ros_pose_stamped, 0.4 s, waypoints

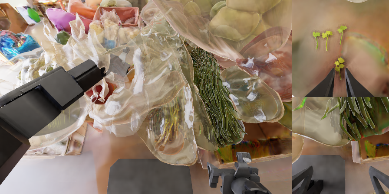R 237 -251 35, 61 0 -80, 0 -100 0, 99. L 689 142 21, 40 -21 -89, -47 -88 0, 19. Base. Camera 219 26 566, 50 0 -87, 0 -100 0
right_pose: {position: {x: 0.2367, y: -0.2508, z: 0.0350}, orientation: {x: 0.948, y: 0.000, z: 0.320, w: 0.000}}
right_gripper: {position: 0.0995}
left_pose: {position: {x: 0.6885, y: 0.1420, z: 0.0211}, orientation: {x: 0.944, y: -0.237, z: 0.225, w: 0.056}}
left_gripper: {position: 0.0190}
base: {forward: 0.0000, left: 0.0000, turn_left: 0.000}

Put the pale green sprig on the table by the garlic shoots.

right_pose: {position: {x: 0.2372, y: -0.2507, z: 0.0342}, orientation: {x: 0.949, y: 0.000, z: 0.316, w: -0.002}}
right_gripper: {position: 0.0994}
left_pose: {position: {x: 0.6685, y: 0.1520, z: 0.0811}, orientation: {x: 0.944, y: -0.237, z: 0.225, w: 0.056}}
left_gripper: {position: 0.0286}
